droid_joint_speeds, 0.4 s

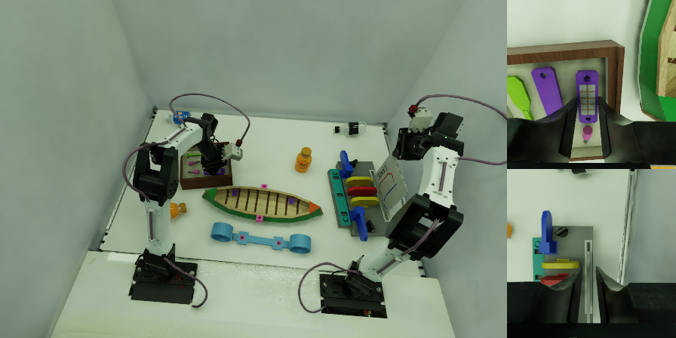R joints -26 95 91 -45 -21 -24, 406 -450 233, 72 5 -70, 9 -100 2, 18. L joints -12 116 92 -60 21 70, 387 199 65, 2 -37 -93, -99 -12 3, 27. Camera -195 21 944, 56 2 -83, 7 -100 2

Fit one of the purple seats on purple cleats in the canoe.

[-0.01, 0.01, 0.04, -0.04, -0.02, 0.00, 0.79, -0.35, -0.47, -0.29, 0.06, -0.09, -0.63, 1.00]
